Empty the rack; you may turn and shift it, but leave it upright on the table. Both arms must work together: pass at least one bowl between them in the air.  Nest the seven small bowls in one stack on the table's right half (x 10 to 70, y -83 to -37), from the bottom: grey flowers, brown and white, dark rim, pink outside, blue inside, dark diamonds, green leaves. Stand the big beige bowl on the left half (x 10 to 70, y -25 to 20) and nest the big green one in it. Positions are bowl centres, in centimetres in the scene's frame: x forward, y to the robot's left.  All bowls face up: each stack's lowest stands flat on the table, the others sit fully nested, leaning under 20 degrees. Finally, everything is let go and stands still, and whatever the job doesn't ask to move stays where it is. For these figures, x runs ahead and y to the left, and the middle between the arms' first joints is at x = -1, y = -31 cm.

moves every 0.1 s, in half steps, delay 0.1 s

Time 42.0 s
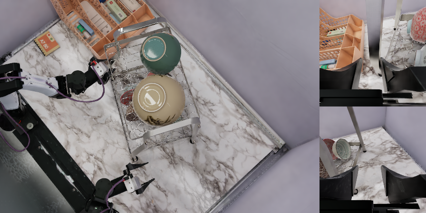C576 R491857270592513538537506407059 L447870386574518565563517424050

R576490532498484501500 L526464480499514482500
R577466548508476493500 L526464480499514482500
R586448556513474486500 L525464483500512484500
R567436547512478481500 L523464484500510484500
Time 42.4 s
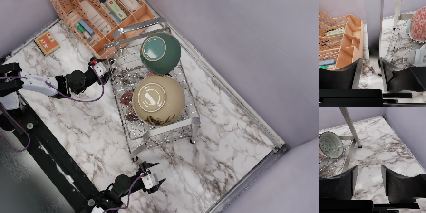C576 R502865272589525538539504408059 L448870385575518563561517423050

R565430557511474475500 L519468489501508486500
R567428563508472470500 L516476491500504488500
R583428572506470466500 L510486494500502493500
R588440576501470467500 L507492496
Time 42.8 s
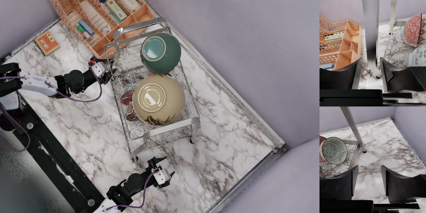C576 R510865278584525548548508412059 L450866384578513561559514421050

R580444581501468467500 L505496497
R572432581504468463500 L505500497
R561428564505476465500 L503500498
R550440554503480466500
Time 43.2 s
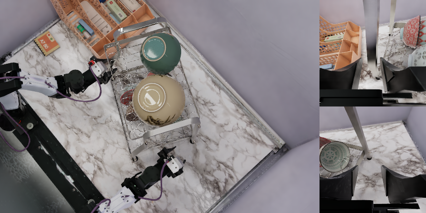C576 R520868290577524559560507420059 L450865384578512561560513421050

R542450545501484469500
R541458543500486472500
R538462538499488475500
R535458533499492475500 L500506500
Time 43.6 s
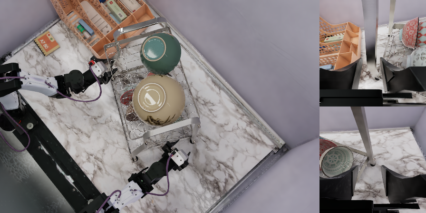C576 R523868296572522566566506425059 L450865384579511561559512421050

R532456528499492475500 L500506500
R532456523500494477500 L500506500
R531458521500494477500 L500506500
R530462520500494477500 L498506501
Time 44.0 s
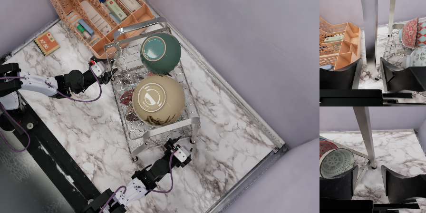C576 R525869300570521568569505428059 L450865384579511561559512420050

R529462522500494477500 L498506501
R528460516500496477500 L498506501
R526456513500498477500 L498506501
R525452507500500477500 L498506501
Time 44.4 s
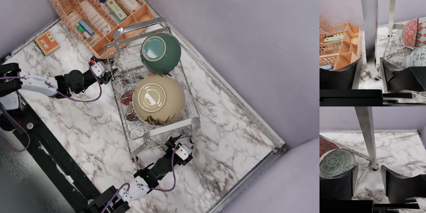C576 R526870302568521570571505430059 L450865384579511561559512420050

R525454507500500477500 L498506501
R524454505500500477500 L498506501
R524454505500500477500 L498506501
R521458504500500479500 L498506501
R513474502499500487500 L500504500
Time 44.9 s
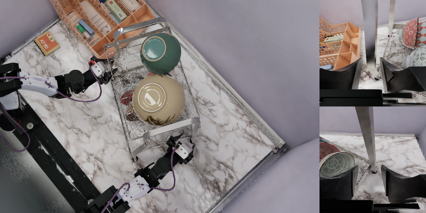C576 R527867302569518571571503430059 L450865384579511561559512420050

R507488500499502494500
hold
hold
R502502496
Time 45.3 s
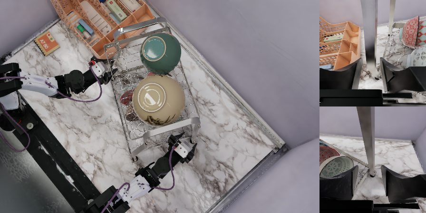C576 R529864303569514571572498430059 L450865384579512561559513420050

R502502496
R517506513501502502500 L500500500
R530508529504500502500 L501500502
R542512540
R543520542503500505500 L501498502500500500500
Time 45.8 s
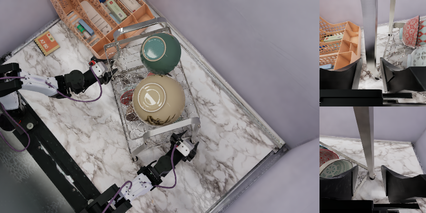C576 R532864305569513571572498430059 L450866384579512561559513421050

R538516541503500505500
R533512541503500505500 L500496500500502500500
R519510528503500505492 L500498500499502503492
R503512517501500506492 L500498500499502503492
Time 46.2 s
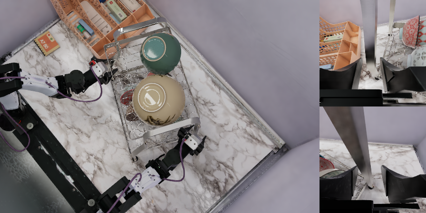C576 R539865311569512571572498430059 L450866384579513561559513421049

R494516506501500506484 L500496500500502500484
R493516504500500507484 L500494500500500500484
R493516504500500507484 L500492500501500497484
R493516504500500507484 L500492500501500497484
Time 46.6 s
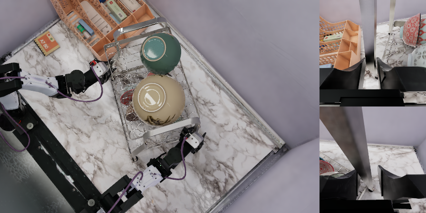C576 R540865312569511571572498430039 L450866384578514561559514420028

R493516504500500507484 L500492500501500497484
R495516503500500507484 L500492500501500497485
R497514499499502505485 L498492501502500499492
R499510498499502503487 L498492501502500499492
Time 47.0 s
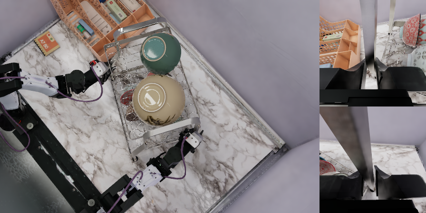C576 R540865313569512571572499430021 L450866384578514561559513420023

R499510498500502504492 L498492501502500499492
R497510499501502506492 L500492500
R497510499502500508492 L500494500
R497510499502502508490 L500494500
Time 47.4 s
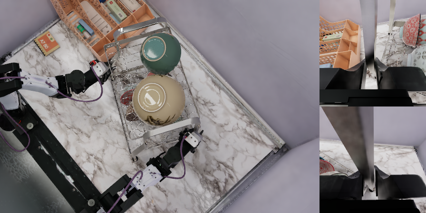C576 R540865313569512571572497430020 L450866384578514561559513420023

R497510499502502508490 L500494500
R497510499502502508490 L498494501
R497510499502502508490 L500494500
R497510499502502508490 L500494500
R497510499502500508490 L500494500
R497510499502502508490 L500494500
R495508496502502508490 L502492503
R493508492502504508490 L506492506503502501490
R487506486502506508490 L509490511
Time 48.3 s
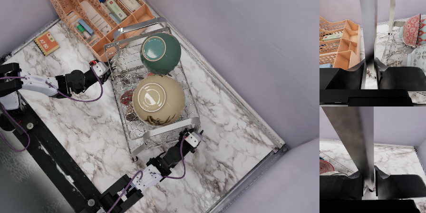C576 R540865313569512571572497430020 L450866384578514561559513420023

R484502481502508508490 L515486517
R478504474502512508490 L520486523505504501490
R471504466502512508490 L525486527506504503490
R463504461502514508490 L529486530508504502490
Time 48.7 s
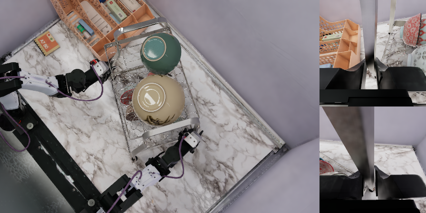C576 R539865312571512569570497428020 L451867385578515560559513420023

R462504459502514508490 L532486532510504501490
R462504459504512507490 L535484533512504500490
R461504460504512507490 L538484533513504499490
R458504464504510507490 L535484533515502498490
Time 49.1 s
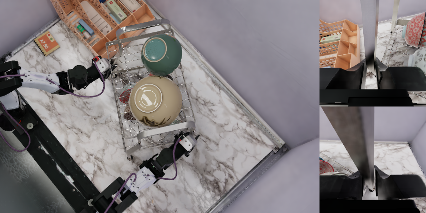C576 R536865308576512564564497423020 L453867387580518558556513418023

R457504465503510505490 L535484533515502498490
R454502469503508505490 L534484534515500498490
R452504470503508505490 L533484536515500498490
R452502473503506505490 L533484536517500497490
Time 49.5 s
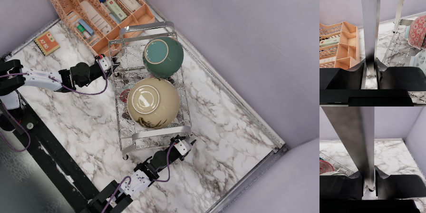C576 R532865303581512558558497419020 L456867389581518556554514417023

R449502476503506505490 L530484536517500497490
R447502477505504504490 L530486536517500497490
R448502479505504504490 L530486536517500497490
R447502480505504504490 L532486535517500497490
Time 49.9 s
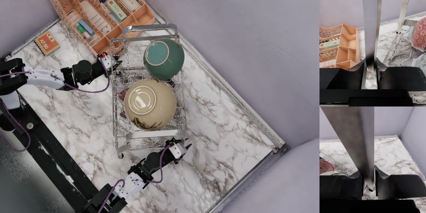C576 R528865299584513552553497415020 L458866391581518555553516417023

R446502483505502504490 L532486535517500497490
R446502483505502504490 L531486533515500498490
R445502486504500502490 L531488533515500498490
R445502486504500502490 L530488531515500498490
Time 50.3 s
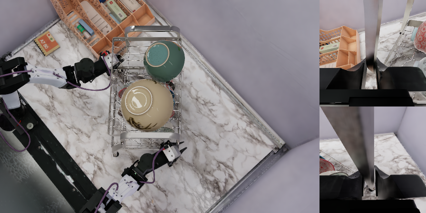C576 R523865296587513547548497412020 L460866393582518555552518417022

R445502488504500502490 L530488531515500498490
R445502488 L531488530515500498490
R446502490504494502490 L530488529515502498490
R458502495504492502490 L527488526514502496490
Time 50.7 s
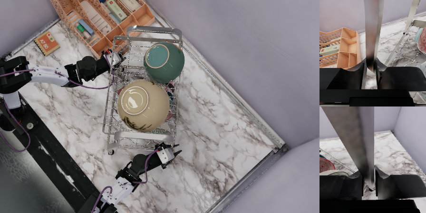C576 R518865293589513543543497410020 L462866394582519555551520417022

R460502498504490502490 L526488524514502496490
R461502500504490502490 L526488524514502496490
R461500500505490501490 L526488524514502496490
R461500500505490501490 L526488524513502495490
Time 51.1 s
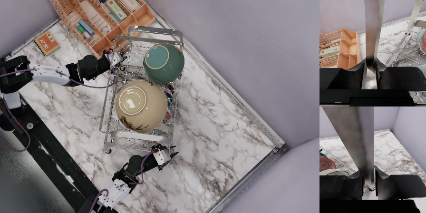C576 R515865292590513542542497410020 L463866395582519554551520416022

R462500502505490501490 L526488524513502495490
R464500502505490501490 L525488523513500495490
R464500502505488501490 L525488523513500495490
R467500503505488501490 L525488523513500495490
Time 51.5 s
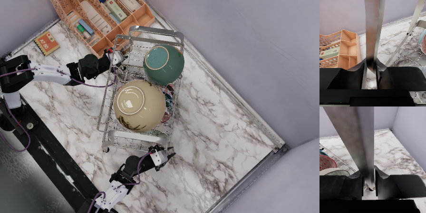C576 R512865291590514541542497409020 L464866396582519554550521416022

R470500504505488501490 L524488521513500495490
R474500506504488500490 L522490522513500495490
R476500507504488500490 L519490521513500495490
R476500507504488500490 L519490521513500495490
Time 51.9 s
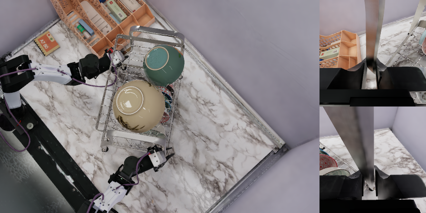C576 R511865291590514541542497409020 L464866396582519554550522416022

R476500507504488500490 L519490521513500495490
R479500508504488500490 L518490519513500495490
R483500510504490500490 L516490519510500494490
R485500511504490500490 L509490516509500495490
